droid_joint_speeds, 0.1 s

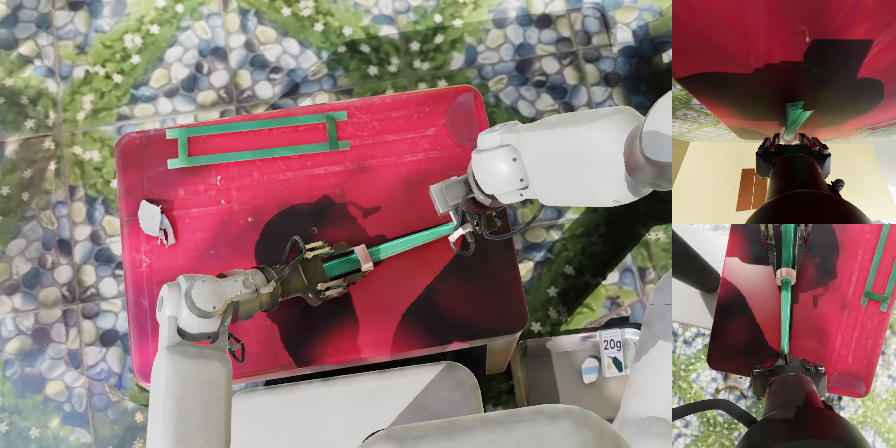R joints 32 64 -124 86 46 -13 -23, 418 -214 11, -1 5 -100, 97 25 0, 5. L joints 66 -85 -23 -81 -158 3 -65, 377 -41 21, 22 -84 -50, 97 26 0, 40. Camera 120 35 1357, 23 -3 -97, -14 -99 0

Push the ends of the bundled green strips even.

[0.00, 0.00, -0.01, 0.01, 0.00, 0.00, 0.00, 0.95, 0.00, 0.00, 0.00, 0.00, 0.00, 0.00, 0.00, 0.66]
